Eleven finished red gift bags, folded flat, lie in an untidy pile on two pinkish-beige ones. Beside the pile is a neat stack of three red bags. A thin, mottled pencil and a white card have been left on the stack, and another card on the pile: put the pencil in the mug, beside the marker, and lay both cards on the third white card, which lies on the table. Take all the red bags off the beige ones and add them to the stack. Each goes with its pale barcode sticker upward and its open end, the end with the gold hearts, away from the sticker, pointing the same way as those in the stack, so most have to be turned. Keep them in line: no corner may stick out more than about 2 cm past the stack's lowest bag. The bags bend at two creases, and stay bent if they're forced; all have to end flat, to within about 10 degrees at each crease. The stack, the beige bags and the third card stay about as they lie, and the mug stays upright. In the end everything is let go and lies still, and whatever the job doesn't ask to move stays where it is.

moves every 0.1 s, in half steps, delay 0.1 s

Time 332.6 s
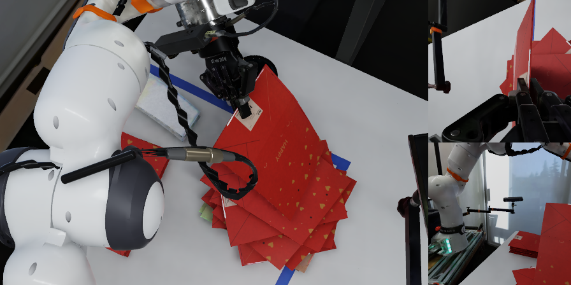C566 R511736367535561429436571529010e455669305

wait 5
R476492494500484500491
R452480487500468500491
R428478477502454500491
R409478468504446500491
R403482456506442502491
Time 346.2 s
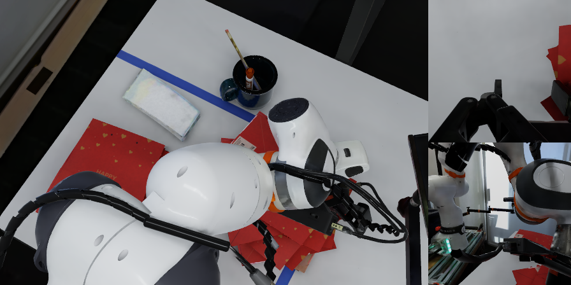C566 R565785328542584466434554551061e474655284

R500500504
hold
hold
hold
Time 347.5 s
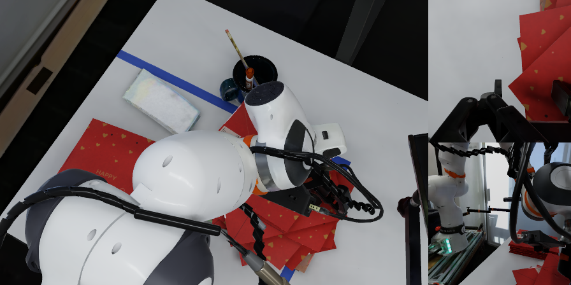C566 R556785338544584468434555551061e472655286

R433444527492510506500
R419448532488514506500
R405456538484514508500
R421472530486512508500
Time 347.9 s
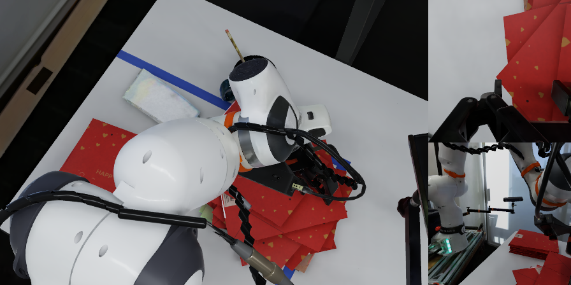C566 R549779344543582464436557552061e469654286

R421484530486512508500
R421494530484514508500
R413500536480516508500
R425504532484514506500
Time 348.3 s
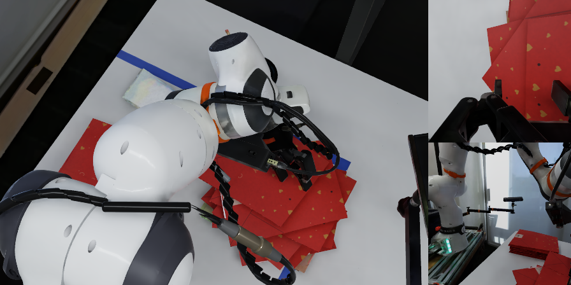C566 R538776349540581457437558551061e466655289

R423508538482514506500
R419508538482516506500
R409508542480516508500
R425508536484514506500
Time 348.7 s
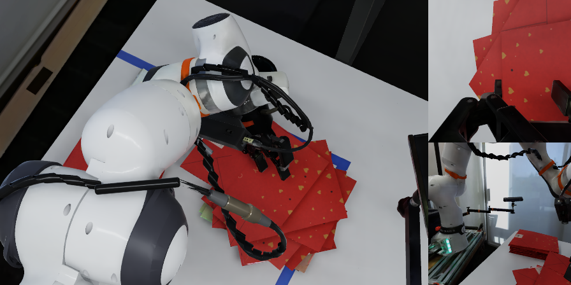C566 R527776354536578448439561550061e463659295

R421510538484514506500
R417510538482516508500
R407510544480516508500
R421510538484514508500
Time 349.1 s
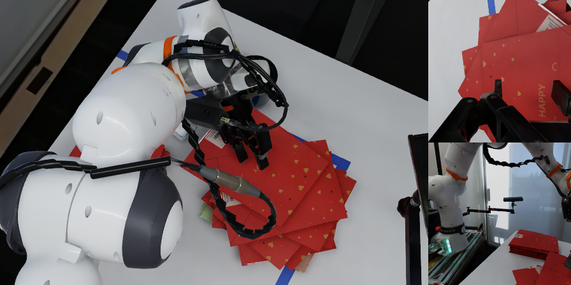C566 R517777359532574441441564549061e461665301

R419512542484512506500
R415514542482514508500
R409514544480516508500
R419514540484514508500
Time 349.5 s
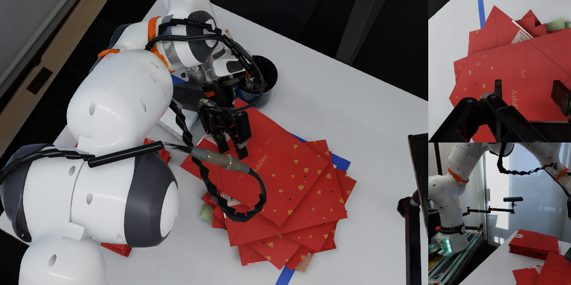C566 R507778365528570434443567547061e460673308

R427516537484512506500
R435516533486510506500
R439514531488510508500
R443514527490510508500
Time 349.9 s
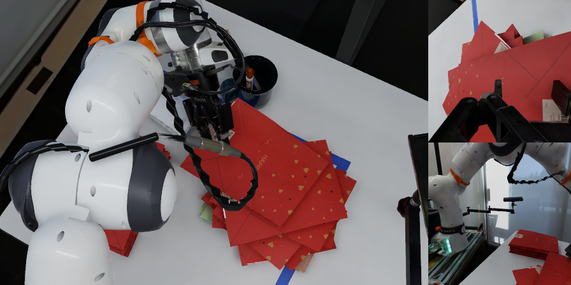C566 R499779370524566428444570545061e458683314

R446510523490508508500
R452508519492508506500
R454508517494506506500
R456508515494506506500
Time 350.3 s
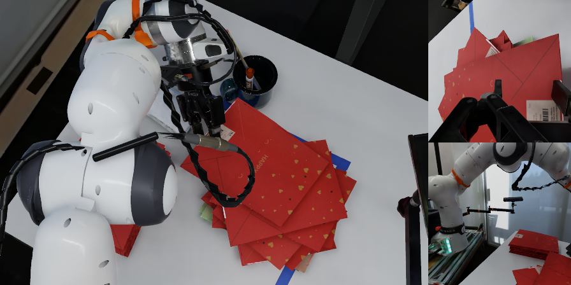C566 R495781373521563426445571544061e458690318

R456506513494506506500
R456506511494506508500
R458504509494504508500
R464504507496504506500
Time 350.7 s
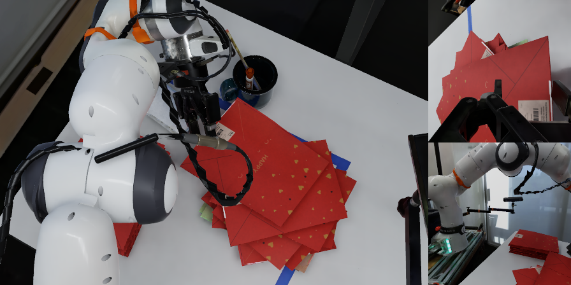C566 R493781374520562424446571544061e458695320

R468502503496504506500
R470502501496504506500
R470500499496502506500
R472500499498502506500
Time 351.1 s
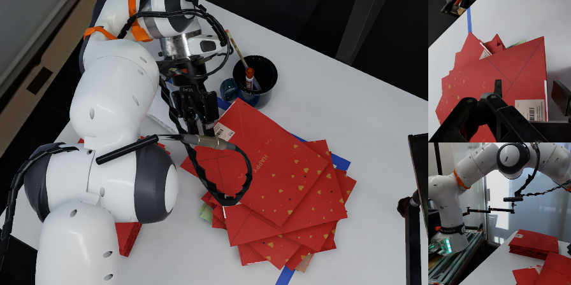C566 R492782375519562424446572544061e458697321

R476500498
R486498498
R494498498
hold
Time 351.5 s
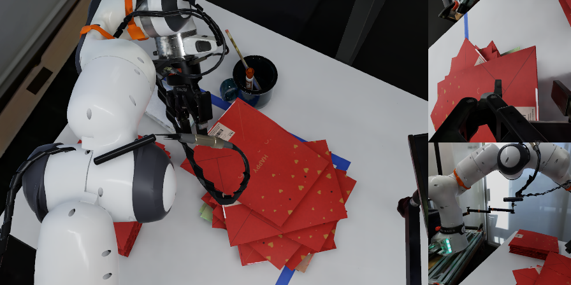C566 R488782375517562423444571544061e457698321

R504500498
R504500498
hold
hold
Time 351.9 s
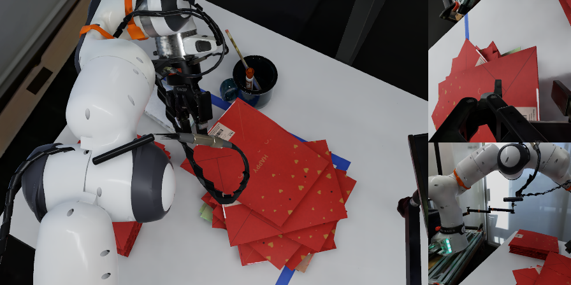C566 R488782375517561423445571544061e457698321

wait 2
R510524490500496502500
R520548480500492502500
R533562471500492502500
R543564467500494502500
R539544473
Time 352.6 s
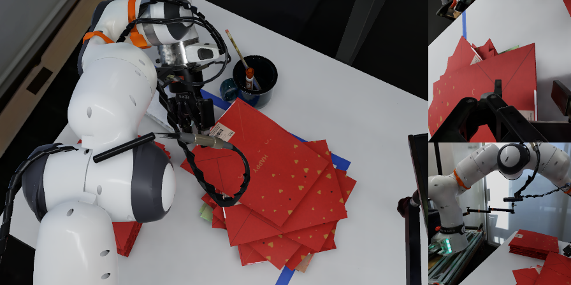C566 R490788373518561423444571543061e457698321

R532526483
R522512494
R514504500504494500500
R510500502504494500460
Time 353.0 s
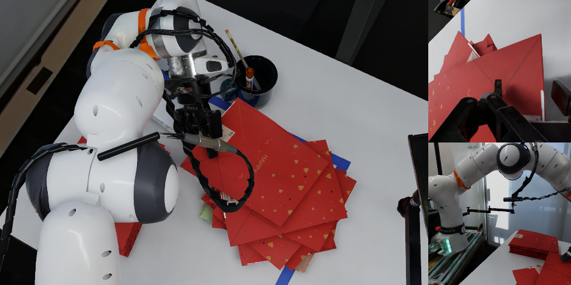C566 R493792370517560422444571543061e458698321

R510500502504494500460
R510498500502494500460
R510498500502494500460
R508500500502494500461
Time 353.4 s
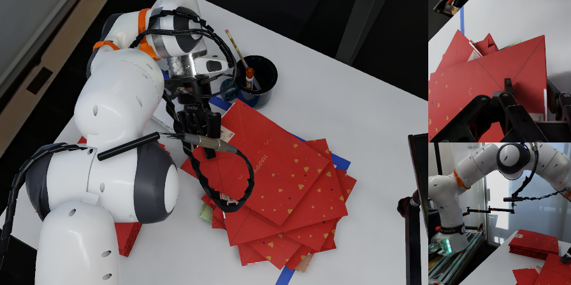C566 R493792370518561422444571543038e458698321

R508506496502496502465
R508512494500496502468
R508514496502498502469
R506516498502498502469
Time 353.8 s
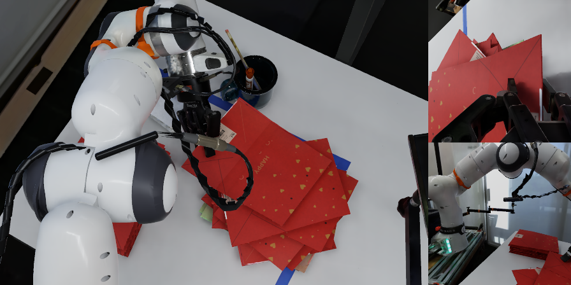C566 R494790370519561423444571542032e458696320

R506516498
R506516498
R506516498
R506516498
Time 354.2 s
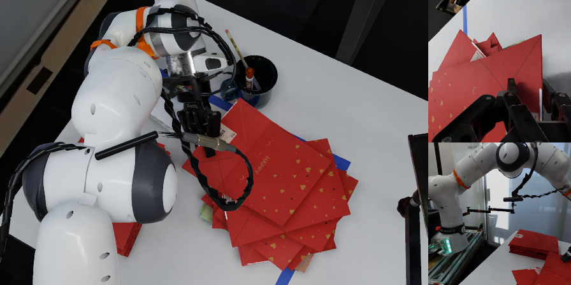C566 R494790370519561423444571542032e458696320

R502486504
R498456510
R502418506
R506388502500498502471
R514370492500500502476
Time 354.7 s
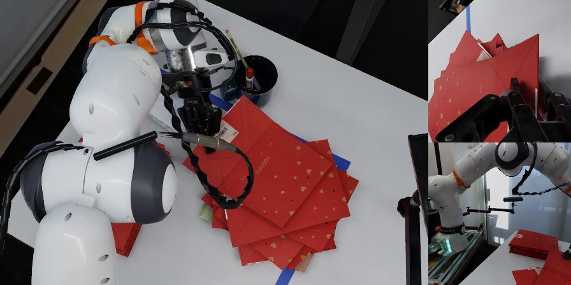C566 R494785371520561423444571542022e458693319

R522360482500500502481
R531362467498500502487
R539364457498502502491
R549372445496502500491
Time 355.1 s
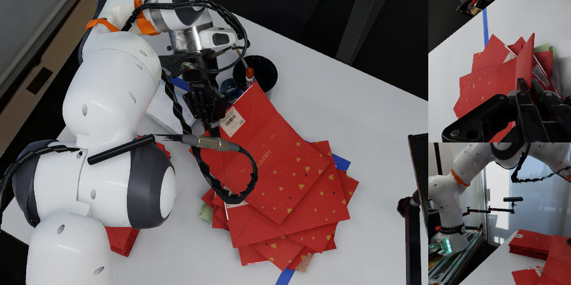C566 R498767370520562424443570543010e458684315

R557378439496502500491
R539372449
R517364464
R500396478
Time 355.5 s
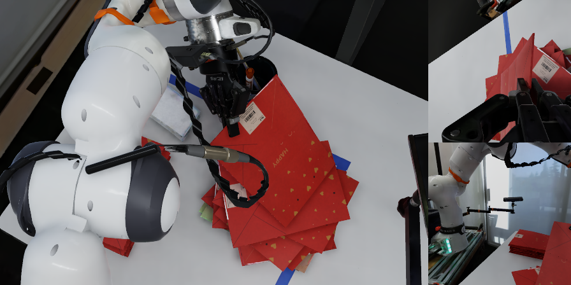C566 R507750364519562424443570543010e460675310

R492432490
R492464494
R492482496
R492486496
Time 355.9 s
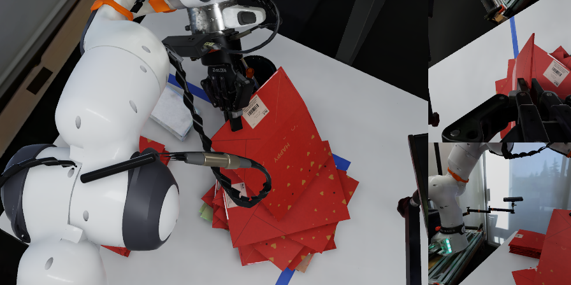C566 R507741362519563425442569544010e460671306

R494484496
R494486500
R496490502
R498494504
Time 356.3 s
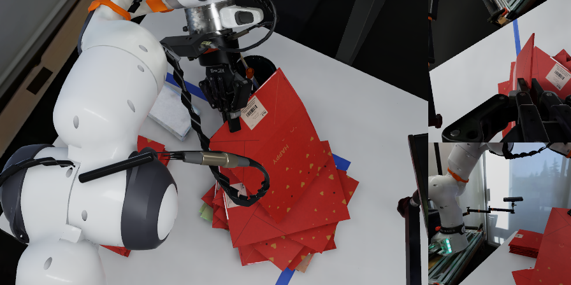C566 R506740361519561423443570542010e460671307

R502496506
R502500504
R502502504
R502504502
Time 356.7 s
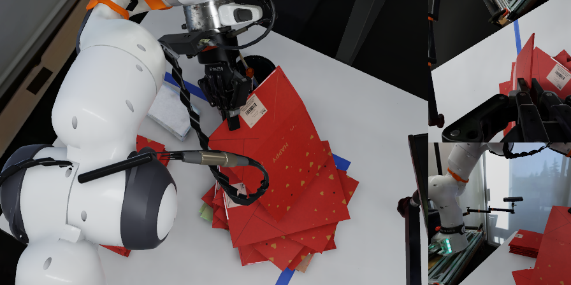C566 R506739362519561423443571542010e459671307

R502504502
R502504502
hold
hold
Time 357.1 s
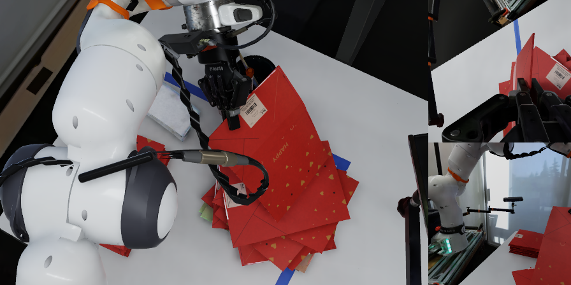C566 R506739362519561423443571542010e459671307

hold
hold
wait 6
R484490492500484500491
R466480489500468500491
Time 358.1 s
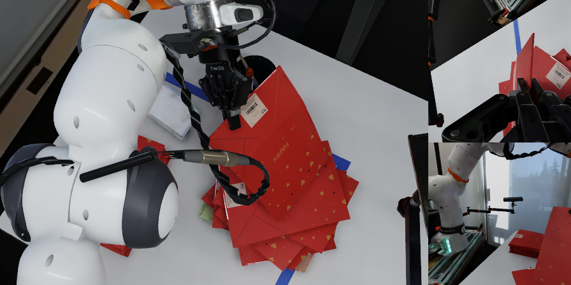C566 R506739362520561423443571542010e459671307

R448476481500454500491
R433478473502444500491
R429482465504442502491
R431488457504440502491
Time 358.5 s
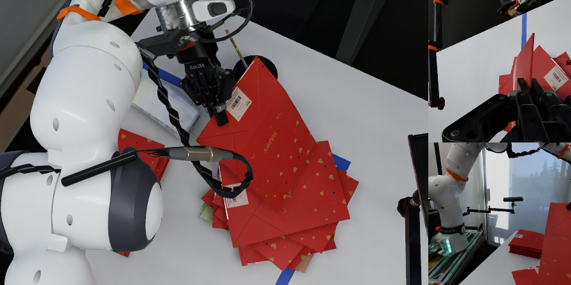C566 R498736363537559428435572526010e454664301

R437494451504440502491
R439500449504440502491
R441504449504440504491
R441506449504440504491
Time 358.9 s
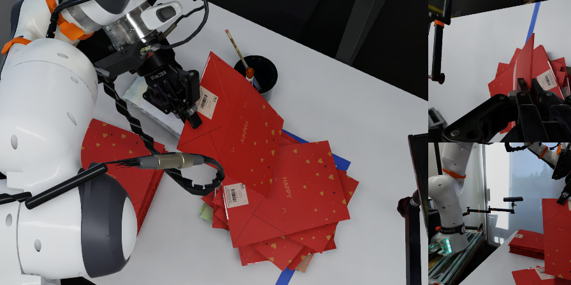C566 R488735360553559439431572510010e449655291

R441506451504440504491
R441506453504440504491
R441508455504440504491
R443510457504440504491
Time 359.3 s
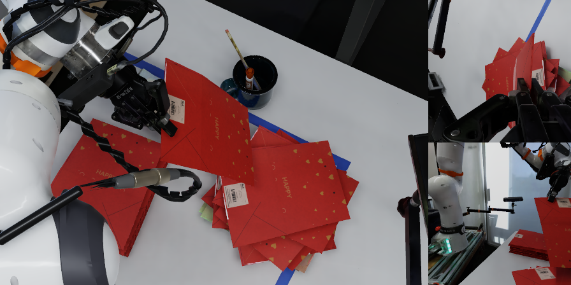C566 R478735357567559456431571490010e446648278

R443512457504440504491
R443514459504440504491
R441516459502438504491
R441516461502438504491
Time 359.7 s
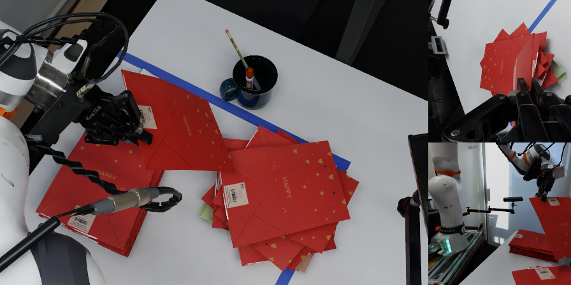C566 R468736353577559476436571471010e445643266

R441518461502440504491
R443520461502440506491
R443524463502440506491
R443526465502440506491
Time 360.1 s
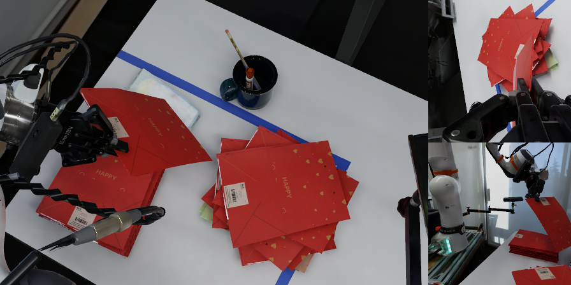C566 R457738350581559498447571454010e445641255

R445532465502440506491
R447536465502440506491
R457548469500440506491
R467556471500440504491
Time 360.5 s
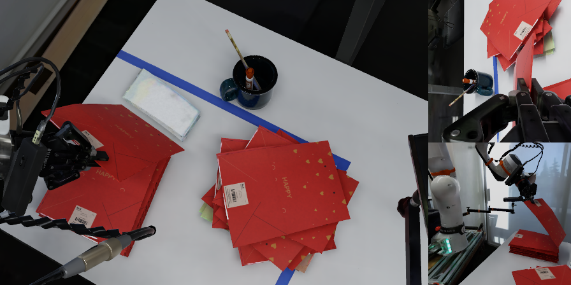C566 R448743348578559521462571441010e447640246

R481574472500456504491
R489586470500474506491
R493580472502488506491
R485580462502494508491
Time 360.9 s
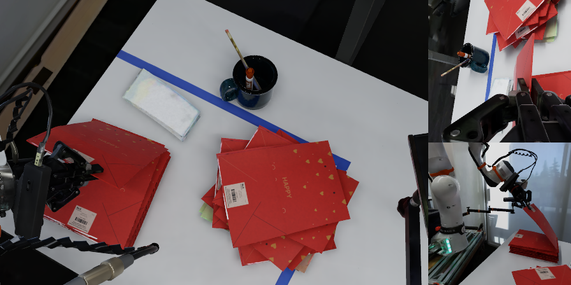C566 R445752345573559535475570433010e448639242

R479582452504498508491
R477570452504500508491
R477576448504500508491
R477580448504500508491
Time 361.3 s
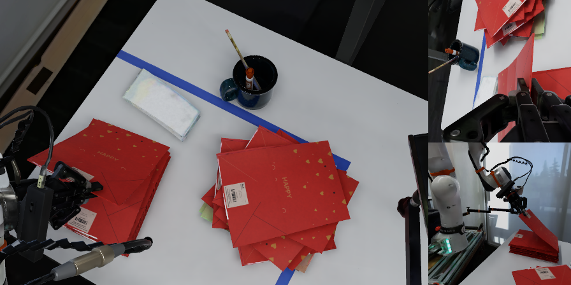C566 R444762340572559536476570433010e446640245

R479572454502500508491
R481582454502500508516
R479588454502500508516
R483574464502500508515
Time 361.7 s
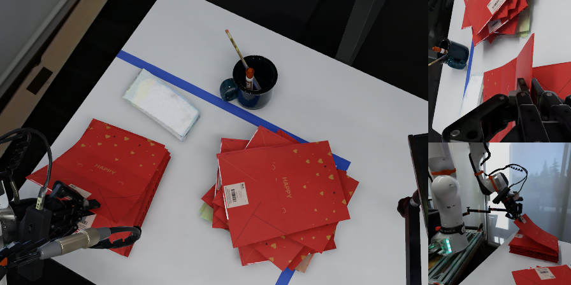C566 R441771334572559537476570433015e443640250

R491582474502498508513
R498592484502496508506
R502582488502498508500
R510580494500498508505
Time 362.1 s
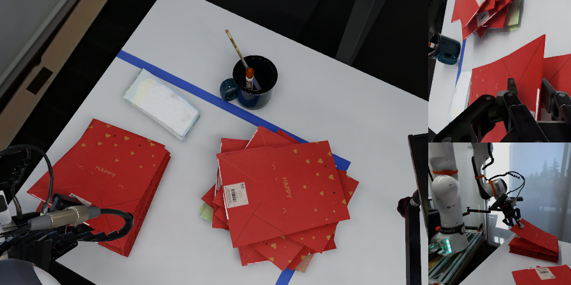C566 R440780332570559540478571433032e440642258

R514574504500496510505
R512552510500498510510
R510534508500502510506
R502520496500504508516
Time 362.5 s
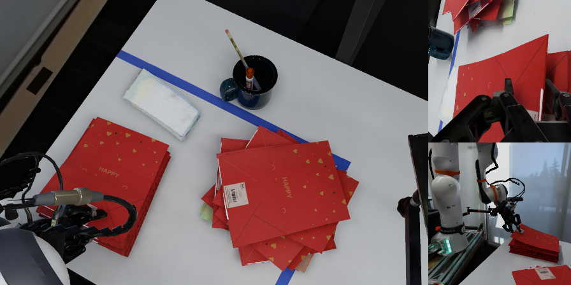C566 R442788333569559542480571433041e437644266

R494512486500504508512
R487506468500502508514
R483504452500502508505
R479482440500504508505
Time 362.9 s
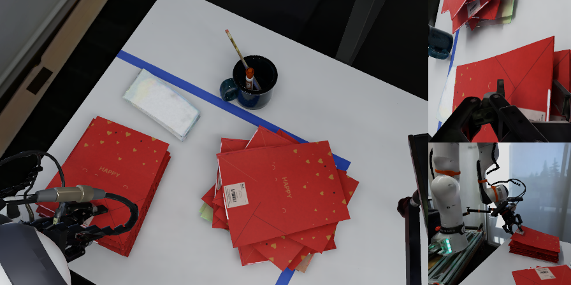C566 R442789333569559542480571432058e437644267

R481460430502504508500
R487416438502504508500
R495378448502502506500
R505394462
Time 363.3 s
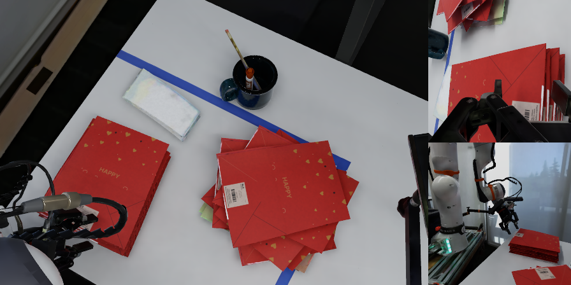C566 R437786327568561540478570432061e438643260

R509424470
R515460470
R515486470
R511496472
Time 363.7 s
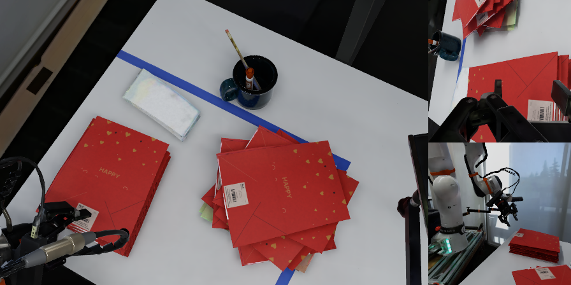C566 R437774326568560542478571433061e444640245

R506500476
R504498482
R502496490
R500496496
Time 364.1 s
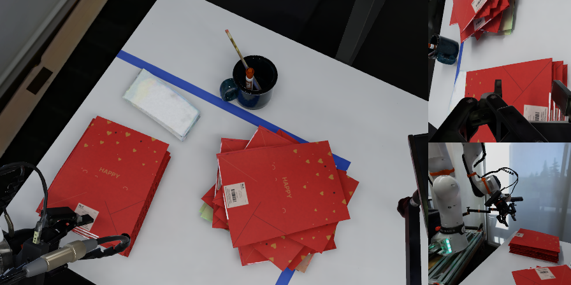C566 R438774323568561541477571433061e445640243

hold
hold
R498506502
R498506500
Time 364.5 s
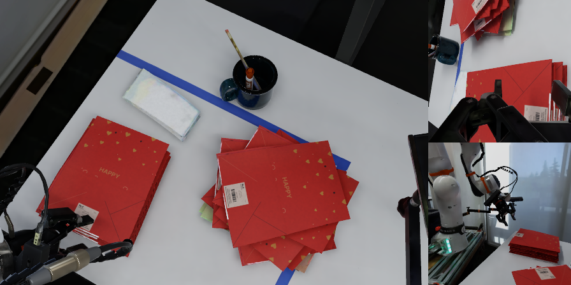C566 R439773323567562541476570433061e446640241

R498506500
R498504500
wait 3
R510478508506514506500
R520450516510528514500
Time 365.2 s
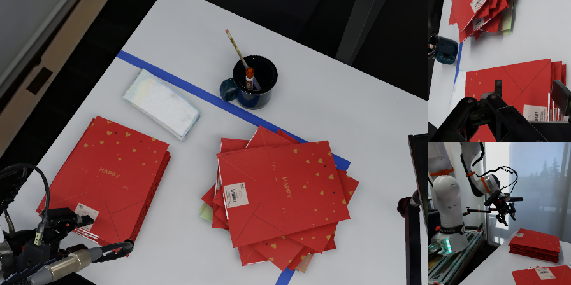C566 R439774323567562541476570433061e446640240

R539434531516540522500
R555422545518546524500
R573428553520546524500
R581438552518548524500
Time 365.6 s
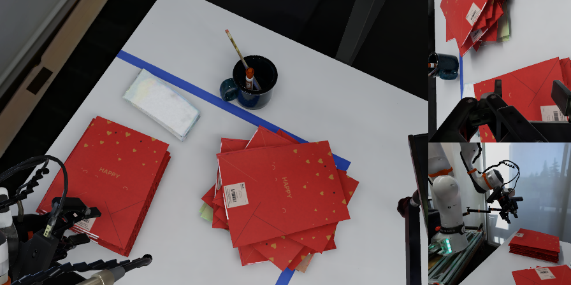C566 R443767327567567532457570443061e450640236

R561458537514534516500
R559470539512534518500
R561476543514536520500
R549482535512530516500
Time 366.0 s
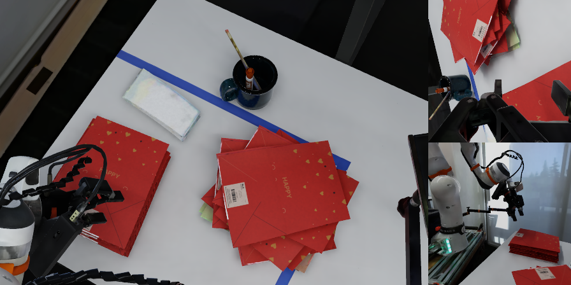C566 R452762333565572525441569458061e452640233

R557482543514534518500
R563484545516538520500
R549488537514532516500
R557492543514536518500
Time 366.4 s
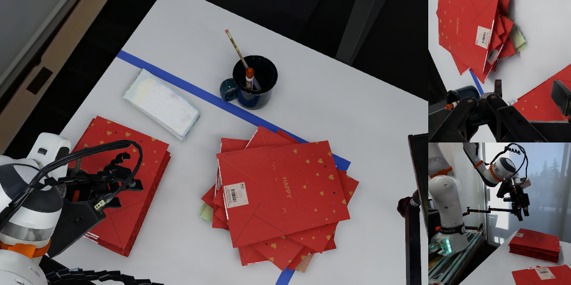C566 R461759338561577519429564471061e453640233

R563496549516542520500
R549500541512534516500
R559502547512538516500
R563506553512542518500
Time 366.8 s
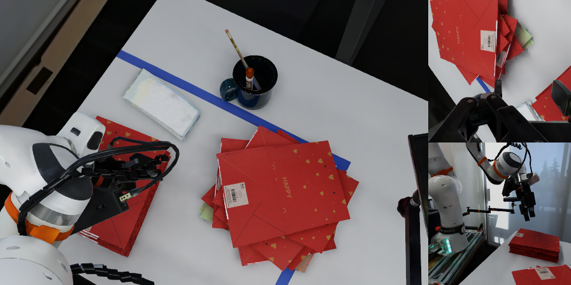C566 R469757344556582515419557489061e454640235

R551508543510534514500
R559510549512538516500
R565512553512542518500
R553512543510534514500
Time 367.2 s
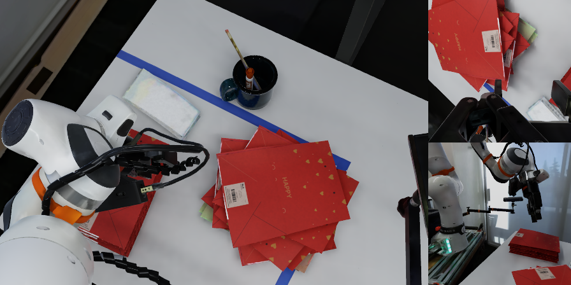C566 R476757349551585512414551503061e454639239

R561512551510538514500
R567516555512542518500
R553516545508534514500
R563518549510538514500
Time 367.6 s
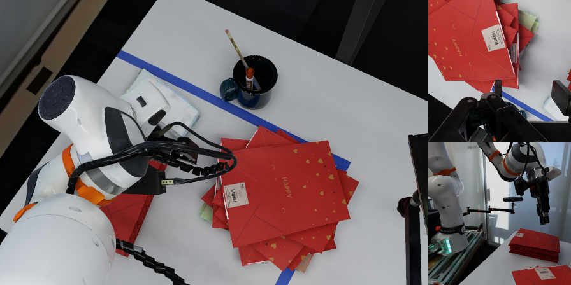C566 R484757355544589509411541521061e455640245

R567522553510542518500
R553520545508534514500
R563522549508536514500
R569526555510540516500
